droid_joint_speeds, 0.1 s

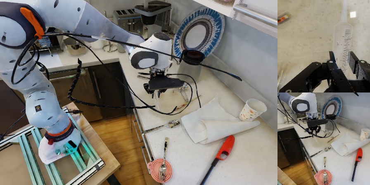R joints -11 -1 -13 -130 3 130 -82, 477 -210 72, 2 2 -100, -83 56 -1, 30. Camera 38 -571 658, 46 53 -71, 75 -66 0

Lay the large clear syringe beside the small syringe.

[0.00, 0.00, 0.00, -0.01, -0.01, 0.02, 0.00, 1.00]
